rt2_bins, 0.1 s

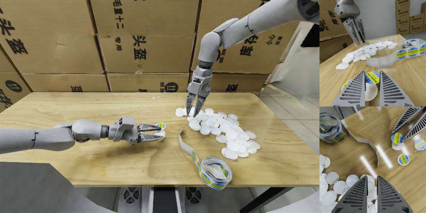R 271 -146 121, -13 10 -99, 50 87 2, 27. L 192 23 60, 25 -91 -32, -96 -18 -22, 39. Base. Camera -235 23 564, 79 0 -62, 0 -100 1

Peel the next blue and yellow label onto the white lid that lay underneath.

0 128 128 128 128 128 128 196 131 130 127 124 134 135 178 128 128 128
